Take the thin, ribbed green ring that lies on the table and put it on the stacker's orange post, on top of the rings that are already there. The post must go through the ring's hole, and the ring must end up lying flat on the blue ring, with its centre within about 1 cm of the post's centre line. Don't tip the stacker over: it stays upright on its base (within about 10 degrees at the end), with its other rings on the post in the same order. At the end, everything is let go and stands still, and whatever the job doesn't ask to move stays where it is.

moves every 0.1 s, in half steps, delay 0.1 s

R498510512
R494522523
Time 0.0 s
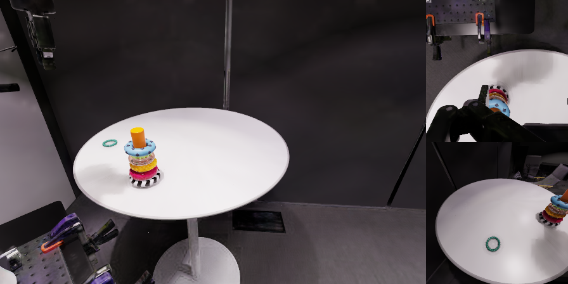C529 R399523384492599492435501576088e353460281

R487550557503500499500
R480576586
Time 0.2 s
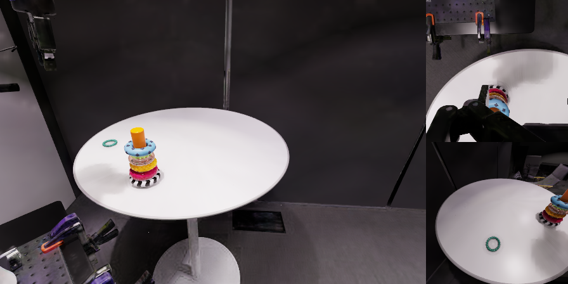C529 R399525386493599492434501575088e353460283

R470596614503502499500
R465608630
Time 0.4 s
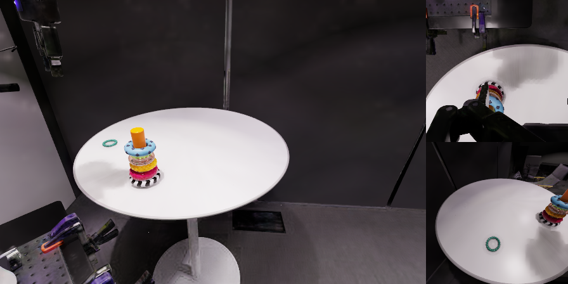C529 R398532393495600494434501575088e355458287

R464612640502504501500
R464610646
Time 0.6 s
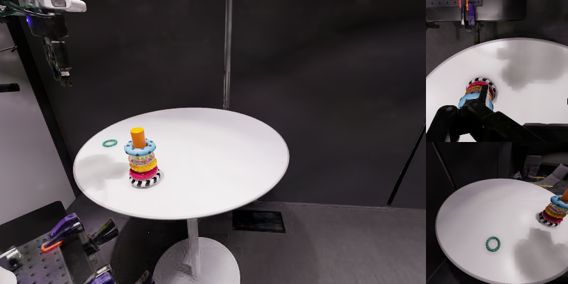C529 R395540402496600494434502575088e359456293

R465606649501504503500
R468602652502504501500
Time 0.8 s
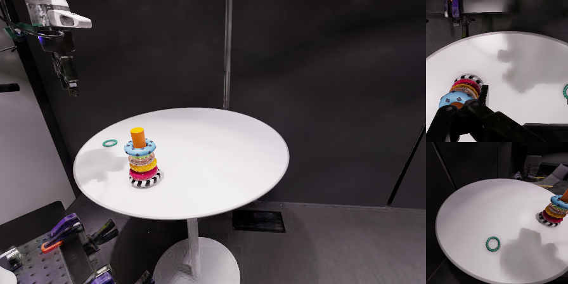C529 R392549412496600495434501575088e364454302

R474604654
R473606656502504501500
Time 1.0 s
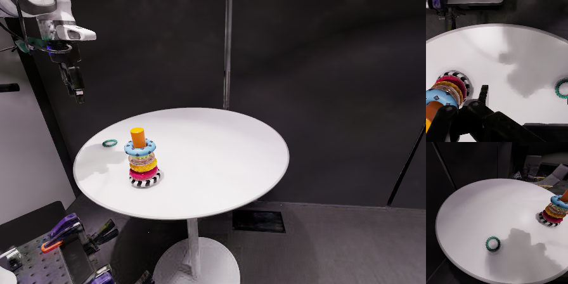C529 R390555419497600496434501575088e368453309

R473612656502504501500
R473616656504504501500
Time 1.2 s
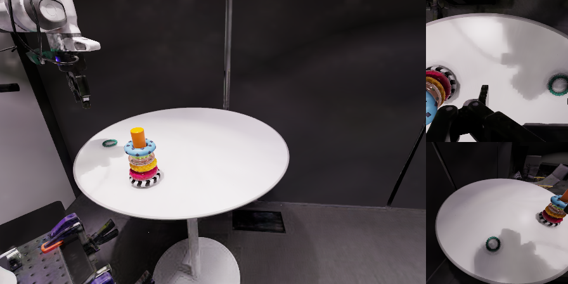C529 R388563429499600497434502575088e376453319

R473622651
R470628648503504503500
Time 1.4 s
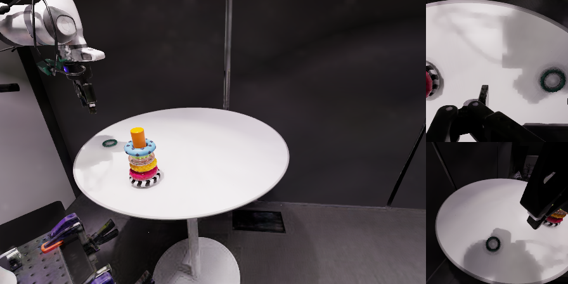C529 R386571438500600498434502575088e384456330

R470634642
R471638636
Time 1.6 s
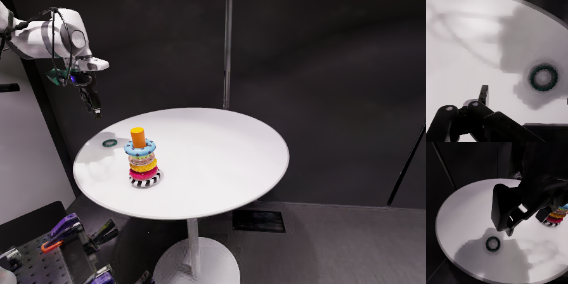C529 R383583450500600499434501575088e392463344

R480628618502504501500
R485614602
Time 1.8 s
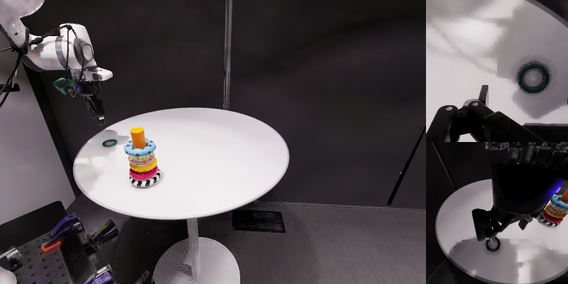C529 R381590455499600499434500575088e395468351

R492584580
R497556560
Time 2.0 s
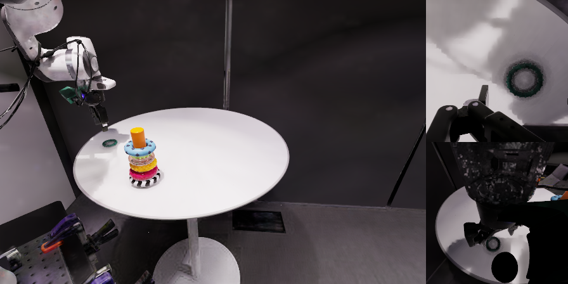C529 R380599461499600499434500575088e397474359

R502528543
R506508532
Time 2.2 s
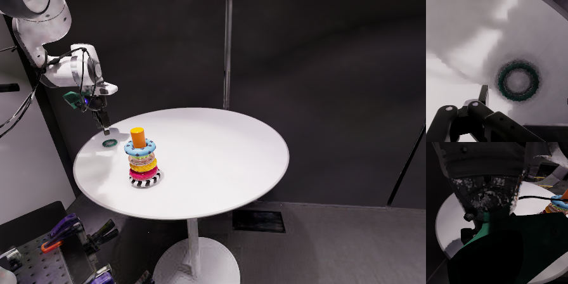C529 R379604465498600499434500575088e398479364

R507500523
R509496518
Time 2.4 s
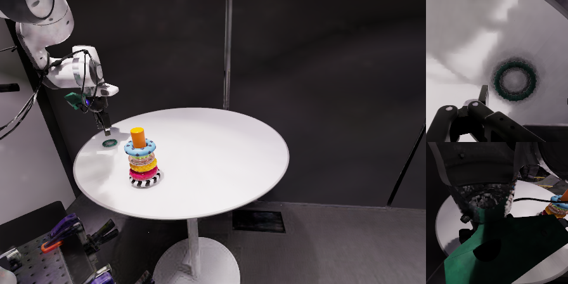C529 R379605466498600499434499575088e398480364

R508498513
R509500511
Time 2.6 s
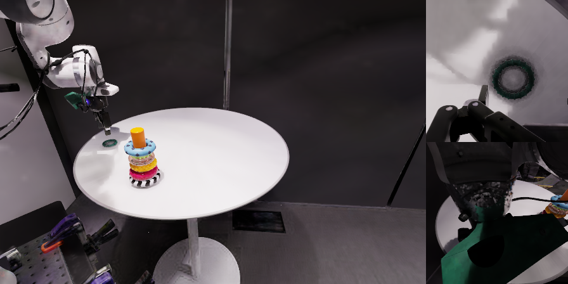C529 R379604467498600500434499575088e398480364

R506502508
R503502505
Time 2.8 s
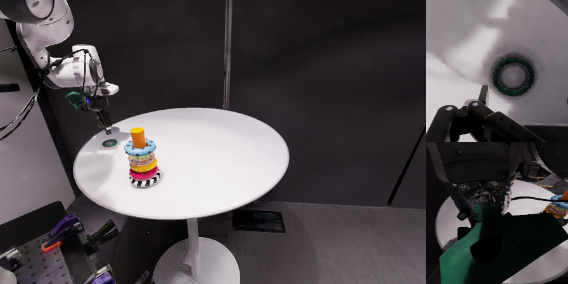C529 R380604467499600500435500576088e398480365

hold
hold
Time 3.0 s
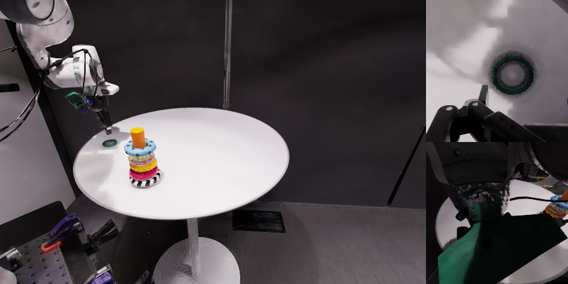C529 R380604468500600500435500576088e398480365

hold
hold
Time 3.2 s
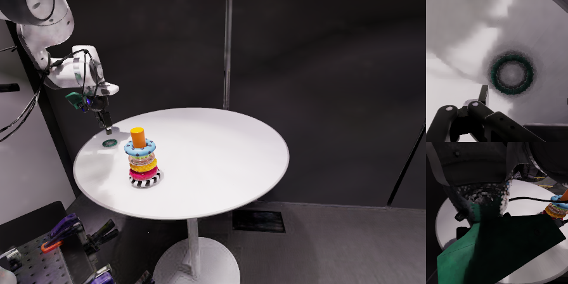C529 R380605468500600500435500576088e398481365

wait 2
R504516493
R510534489
R511546487
R508550488
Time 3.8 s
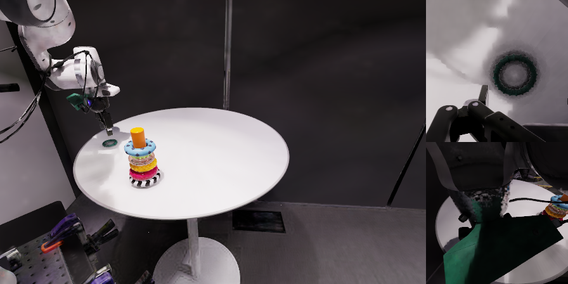C529 R381607467500600499435501576088e398481366

R503546492
R499532496
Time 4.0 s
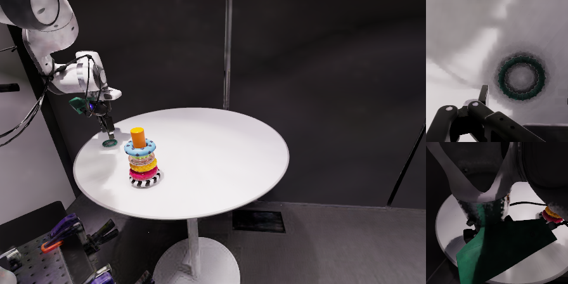C529 R382611466500600498435502576088e399483367

R497524497
R496520499
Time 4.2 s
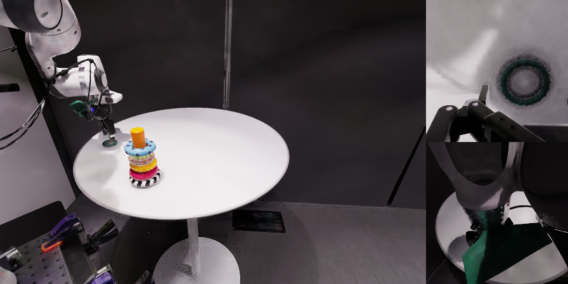C529 R382613466500600498435502576088e399484368

R496518499
R496520499
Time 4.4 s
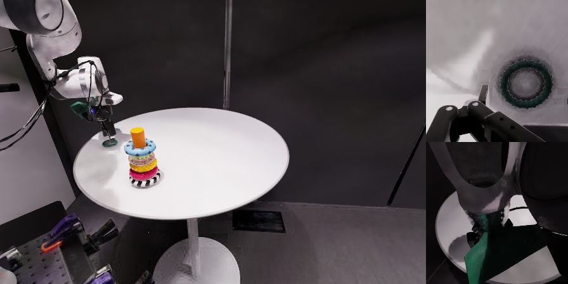C529 R382615466500600498435502576088e399485368

R496520499
R496520499
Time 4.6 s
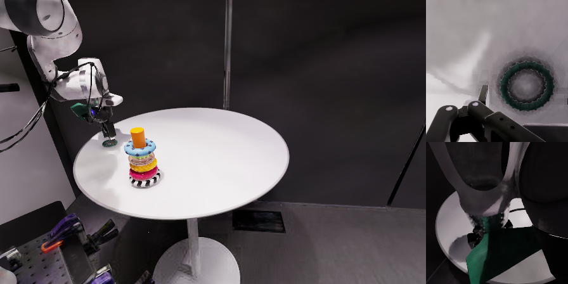C529 R382616466500600498435502576088e399486369

R496516499
R497510501
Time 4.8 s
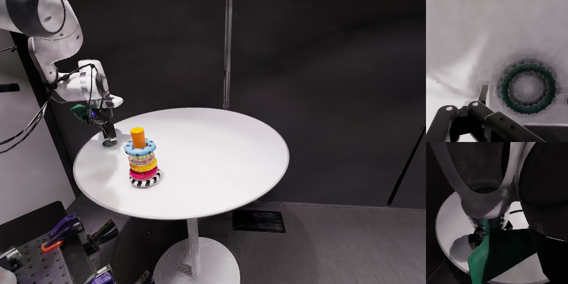C529 R382617465500600498435502576088e399486369

R497504501
hold
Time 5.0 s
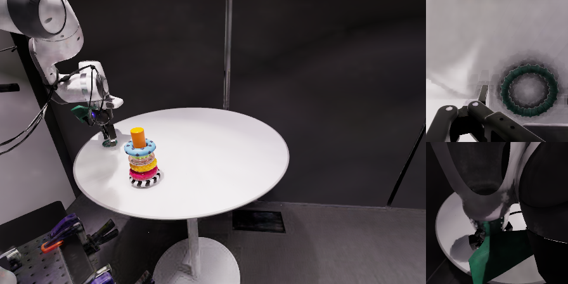C529 R382618465500600498435502576088e399486369

hold
hold
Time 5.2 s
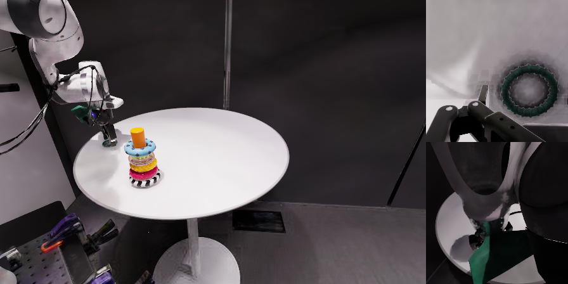C529 R382618466500600498435502576088e399486369

hold
R497502495
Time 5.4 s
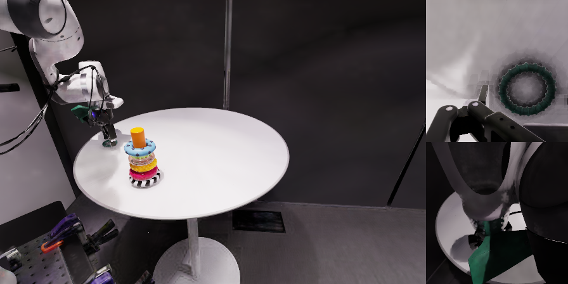C529 R382618466500600499435500576088e399486369

R499500496
R499498496
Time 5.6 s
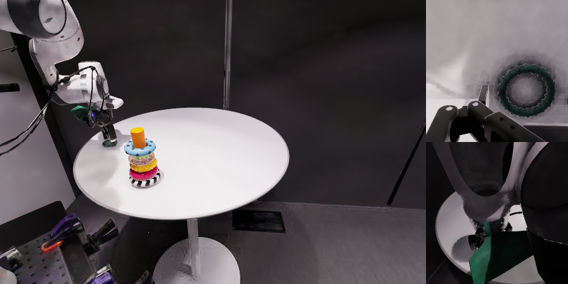C529 R381618466500600500435500576088e399486369

R501496496
R501496498
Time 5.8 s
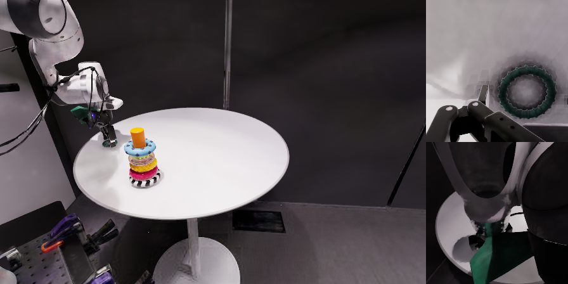C529 R381619466500600500435500576088e399486369

R503496499
R503494499500500500460
R503496499500500500460
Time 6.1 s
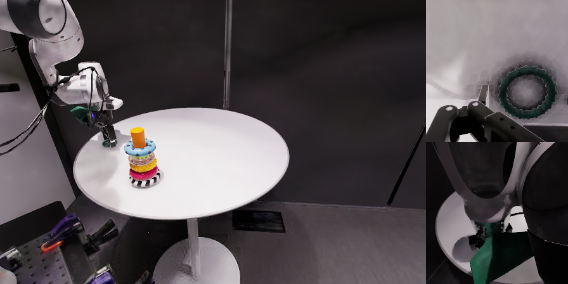C529 R381619466500600500435500576085e399486369

R503496499500500500460
R501496498500500500460
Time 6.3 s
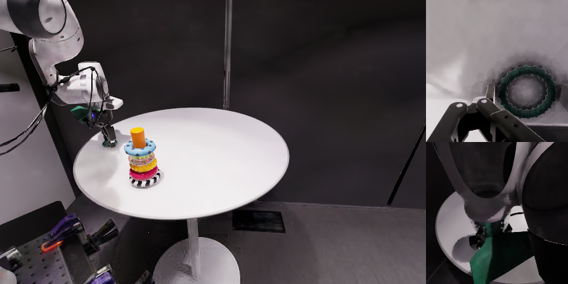C529 R382618466500600500435500576066e399486369

R501498496500500500460
R499500496500500500460
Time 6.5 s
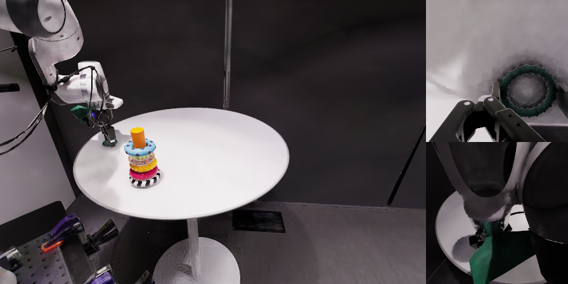C529 R382618466500600500435500576065e399486369

R501500498500500500460
R500500500500500500460
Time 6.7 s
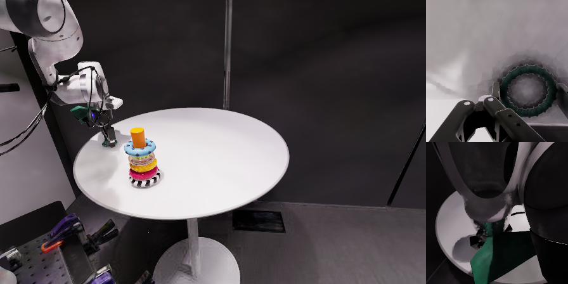C529 R382618465500600500435500576065e399486369

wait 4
R497484501
R497468503
R497424501
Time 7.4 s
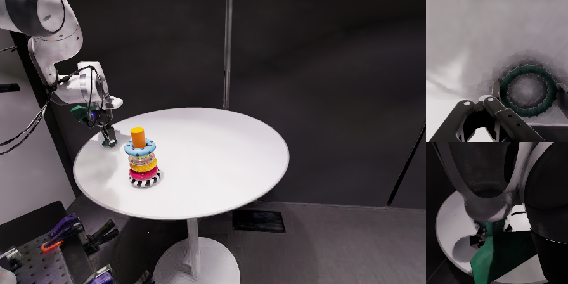C529 R382617466500600501435500576065e399485369

R497386497
R505352479
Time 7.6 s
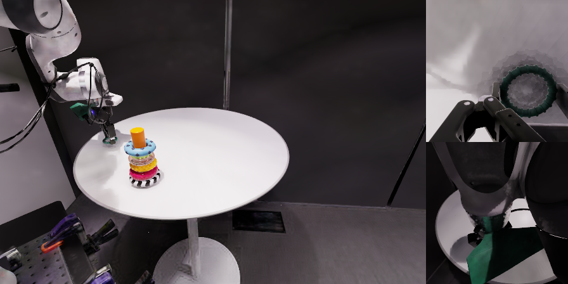C529 R382611468501600502436499577065e398482366

R515332461
R537332434495496503490
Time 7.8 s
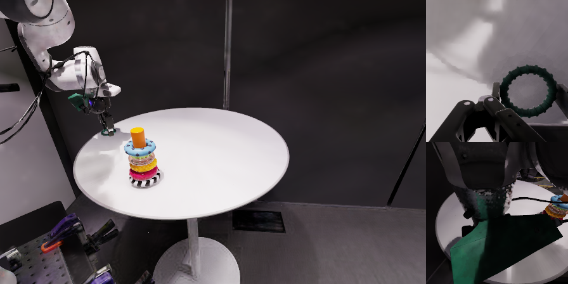C529 R383599468501600502437499577065e397477361

R551342416495494503490
R567364394493494502490
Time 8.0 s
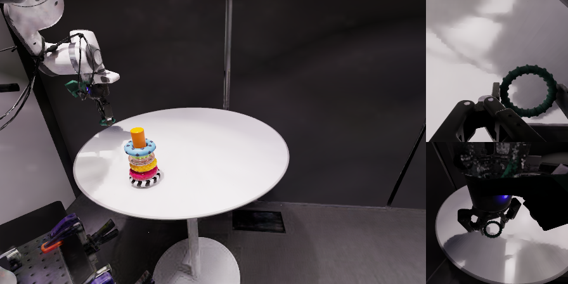C529 R387586464501600503437499578065e396470354

R578380381493494502490
R584400368495494503490
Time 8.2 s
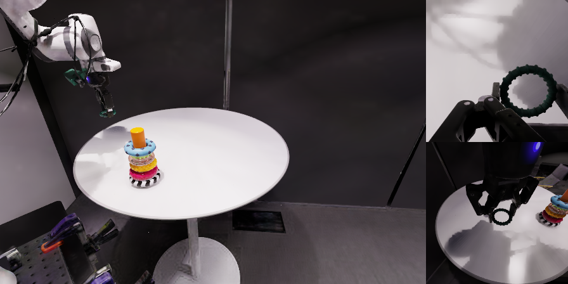C529 R394576457501600502437499578065e394464345

R590414363495494503490
R592432356497494503490
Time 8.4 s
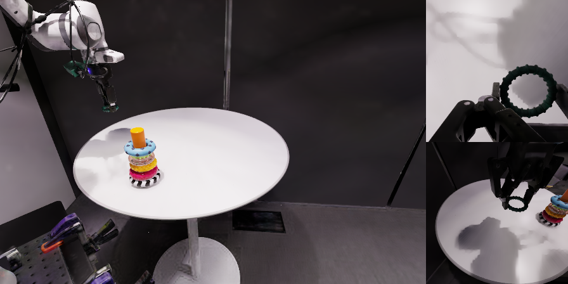C529 R401569449501600501437500578065e390459337

R595446355497492503490
R598462353497492503490
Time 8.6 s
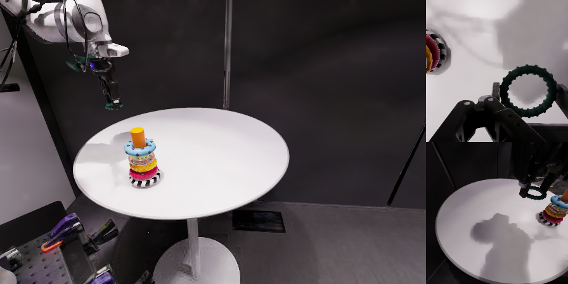C529 R408566441501600501438500578065e387456330

R599474354497492503490
R596490357499492504490
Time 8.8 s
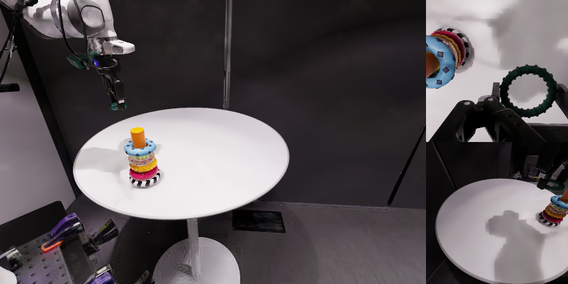C529 R417563431501600500437501578065e383454323

R594500363499492504490
R579510383501492504490
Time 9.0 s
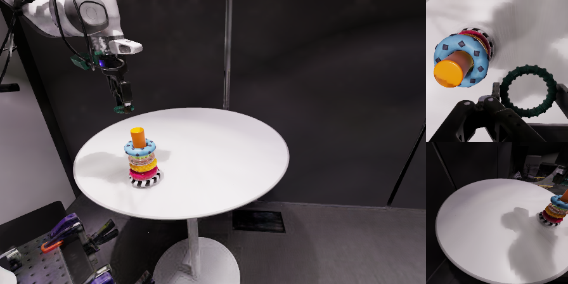C529 R426562420502600500438501578065e379453318

R566516404501492504490
R542516438503492503490
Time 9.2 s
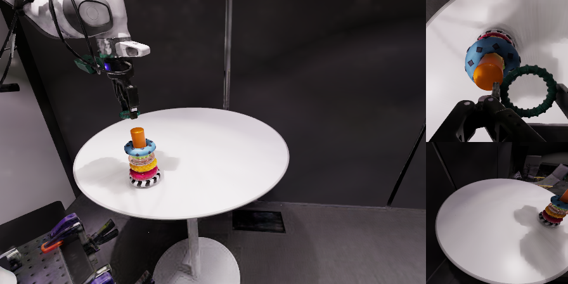C529 R435563408501600499438502578065e377452313

R525514464503492503490
R508508488503492503490
